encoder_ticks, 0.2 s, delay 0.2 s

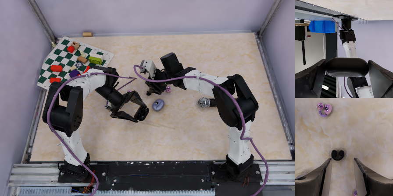R joints 33 114 77 -9 -28 -30, 384 25 55, 23 73 -64, 96 -29 2, 36. L joints -17 107 70 -69 52 -70, 221 76 121, -42 -70 -58, 87 -49 -3, 69. Camera -156 10 960, 47 3 -88, 0 -100 -4
2428,3350,2925,1950,1732,1710,36,1853,3270,2846,1259,2643,1248,69

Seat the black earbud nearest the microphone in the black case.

2428,3373,2925,1956,1714,1711,37,1853,3270,2846,1259,2643,1248,28
